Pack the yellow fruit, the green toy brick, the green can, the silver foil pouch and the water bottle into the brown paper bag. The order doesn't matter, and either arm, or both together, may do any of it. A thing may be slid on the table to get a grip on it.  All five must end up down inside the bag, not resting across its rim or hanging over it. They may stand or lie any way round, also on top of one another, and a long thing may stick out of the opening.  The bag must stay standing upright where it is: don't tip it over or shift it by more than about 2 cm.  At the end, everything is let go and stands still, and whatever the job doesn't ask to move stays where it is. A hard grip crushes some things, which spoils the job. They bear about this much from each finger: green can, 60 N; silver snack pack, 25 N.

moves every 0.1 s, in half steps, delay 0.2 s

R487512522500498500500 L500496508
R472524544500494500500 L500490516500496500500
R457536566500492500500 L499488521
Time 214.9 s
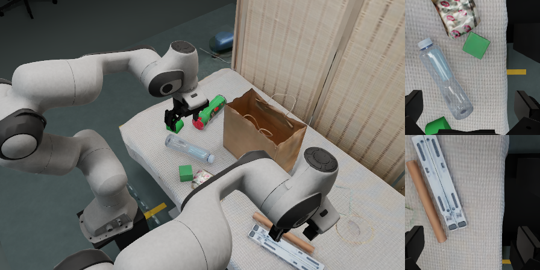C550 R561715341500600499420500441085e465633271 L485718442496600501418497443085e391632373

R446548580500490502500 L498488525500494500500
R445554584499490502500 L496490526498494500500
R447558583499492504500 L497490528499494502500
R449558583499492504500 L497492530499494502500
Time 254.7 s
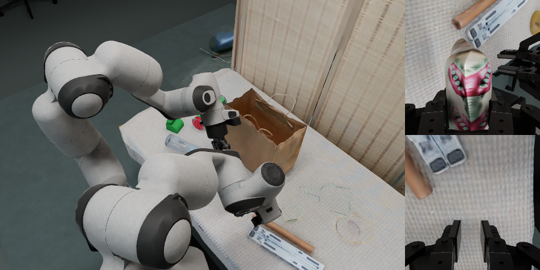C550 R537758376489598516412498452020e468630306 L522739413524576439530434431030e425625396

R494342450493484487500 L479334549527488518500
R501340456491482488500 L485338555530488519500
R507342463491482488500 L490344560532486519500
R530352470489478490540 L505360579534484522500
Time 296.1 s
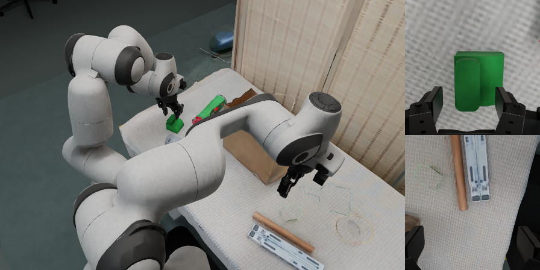C550 R565702368500600500433500425085e465630303 L464775507500600499587499451050e436633427

L501524506
L501524506
L503522505
L503518505
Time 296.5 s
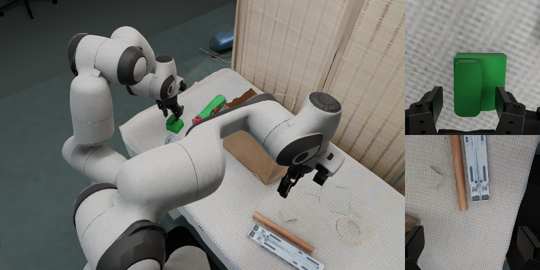C550 R565702368500600500433500425085e465630303 L464778507501600499588499452050e437634428

L503514505
L504510507
L502508508
L502508508
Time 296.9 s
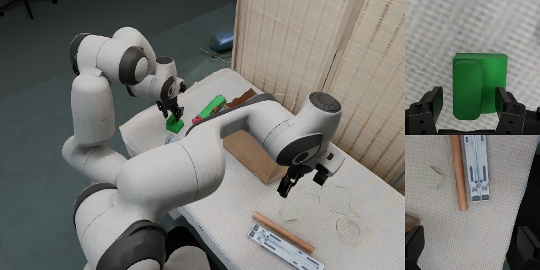C550 R565702368500600500433500425085e465630303 L464779507501600499588499452050e438635429

L502506508
L501504506500500502460
L501502504500500502460
L502500500500500500460
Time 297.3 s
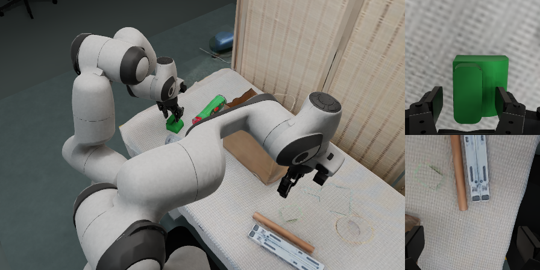C550 R565702368500600500433500425085e465630303 L464780508500600499587499452050e438635430

L501498498500500500465
L499498496500500500476
L499498496500500500476
L499498496500500500476
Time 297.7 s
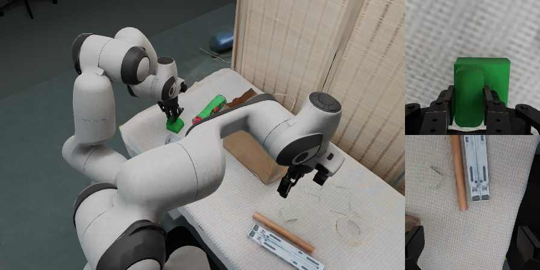C550 R565702368500600500433500425085e465630303 L464780508500600499587499451024e439636431

hold
hold
hold
hold
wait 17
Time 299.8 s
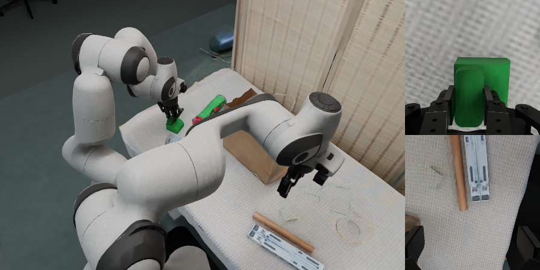C550 R565702368500600500433500425085e465630303 L464780508500600499587499451024e438635430

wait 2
L500470502
L500442502
L504400499
L504368493
L516348475499502502490
L530342462500506502490
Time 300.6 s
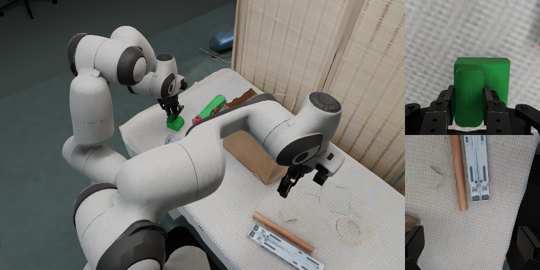C550 R565702368500600500433500425085e465630303 L465774508501600500587499451024e436633426

L542346446501508504490
L549356434501508504490
L554364427501508504490
L554368427501510504490
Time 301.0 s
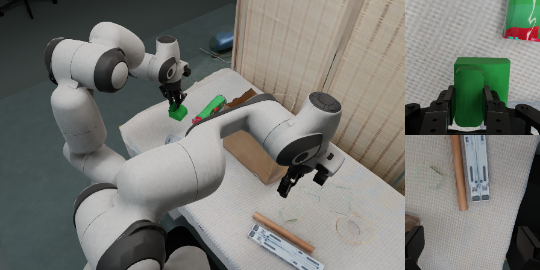C550 R565702368500600500433500425085e465630303 L471751503502600499585498447024e427627412

L553370431501510504490
L552370435501510506490
L562370441501510506490
L571372445501510506490
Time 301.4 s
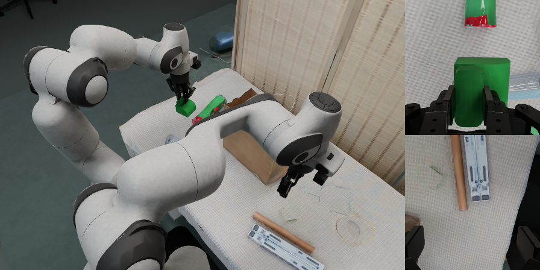C550 R565702368500600500433500425085e465630303 L481732491503600499581497442024e419625398

L586382450501510506490
L599392452501510506490
L602416462501508506490
L597436469499506504490
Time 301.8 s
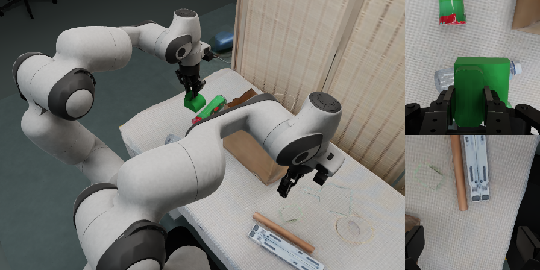C550 R565702368500600500433500425085e465630303 L494712479502600500576498435024e415625391

L594454479497504505490
L572472492495502503490
L580484499495500503490
L591492500495502503490
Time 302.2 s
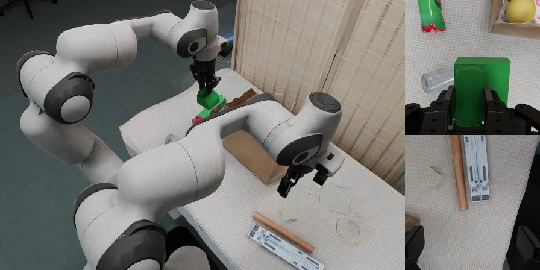C550 R565702368500600500433500425085e465630303 L506702472501600502573500431024e417625391

L604494497495502503490
L592496498493502504490
L597500499493500504490
L599504502493500504490
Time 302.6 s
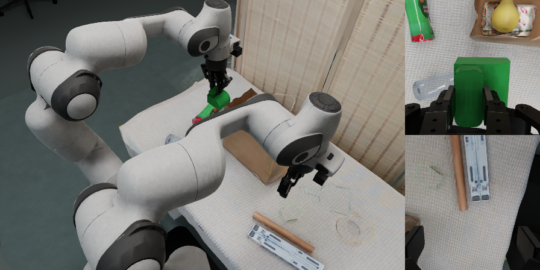C550 R565702368500600500433500425085e465630303 L515701470502600502571501429024e421624394

L608508502493502504490
L594508503495500503490
L597510502495500503490
L600512504495500503490
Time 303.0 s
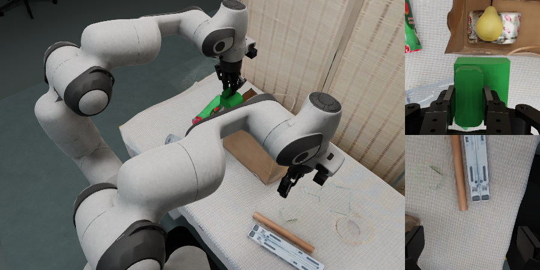C550 R565702368500600500433500425085e465630303 L527701468502600502568500427024e428625399

L606512504495502505490
L590510506495502505490
L593518508495502505490
L595526507497502505490
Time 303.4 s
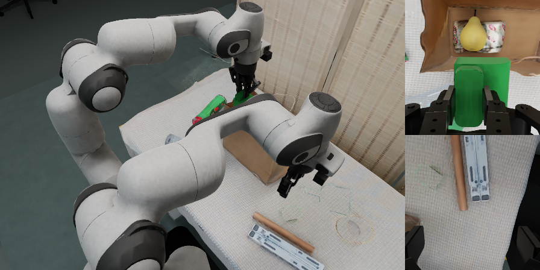C550 R565702368500600500433500425085e465630303 L539702466502600501566499425024e435627403

L601532508
L583526510
L563550511500498506490
L541570515501498506490
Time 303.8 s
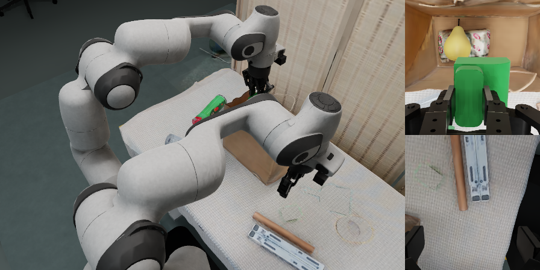C550 R565702368500600500433500425085e465630303 L551705464502600499564498423024e443629408

L529586516501498506490
L520598516
L512606514505496503490
L507608511505496503490
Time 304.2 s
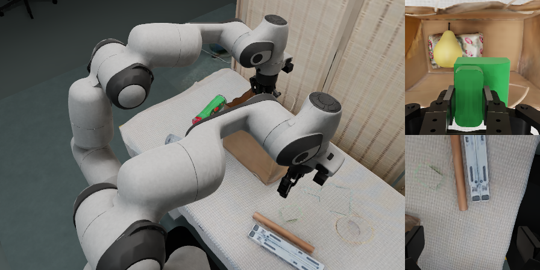C550 R565702368500600500433500425085e465630303 L557715463501600497563497422024e449632411

L502608508505496503490
L501606506
L502604508
L502606508
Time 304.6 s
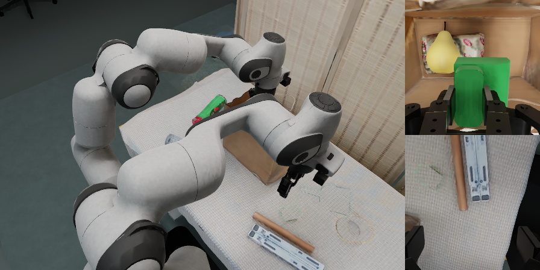C550 R565702368500600500433500425085e465630303 L557728462501600498563498423024e452634413

L504608509
L504608509
L505608511
L505608513
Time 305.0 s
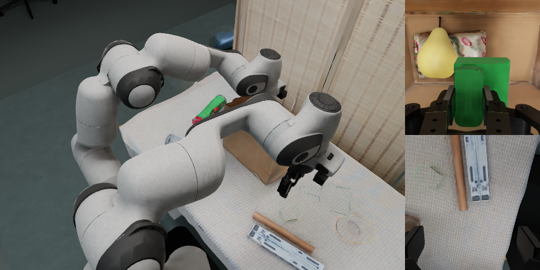C550 R565702368500600500433500425085e465630303 L556743461500600498563498423024e455636415

L508608515
L508608516
L505600521
L501592529
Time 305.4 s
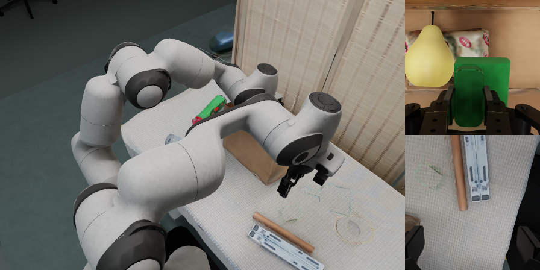C550 R565702368500600500433500425085e465630303 L555757460500600498563498423024e459639417

L493568537
L486548545
L489528540
L496518532
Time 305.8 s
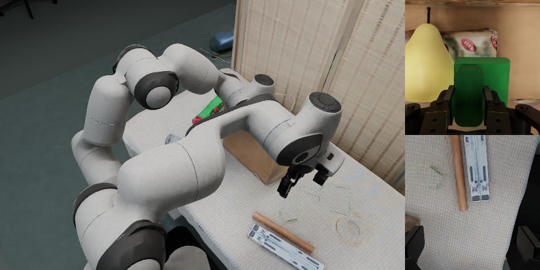C550 R565702368500600500433500425085e465630303 L554768462500600498564499423024e463642420

L500514523
L503512520
L502514518502502500517
L502514518502502500517
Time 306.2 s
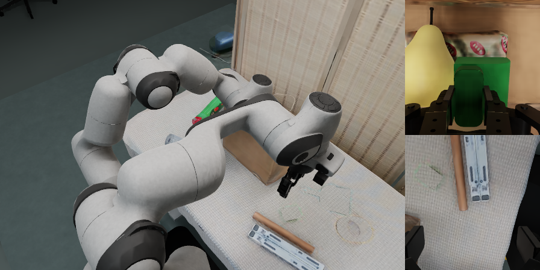C550 R565702368500600500433500425085e465630303 L553768464500600498565499424024e463642421

L502514516502502500517
L503512514500502500512
L504510507
L507506502
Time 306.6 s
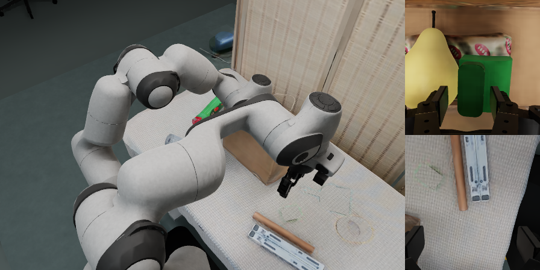C550 R565702368500600500433500425085e465630303 L553769465500600500565500424040e463643421

L508504500
L506504499
L504504499
hold
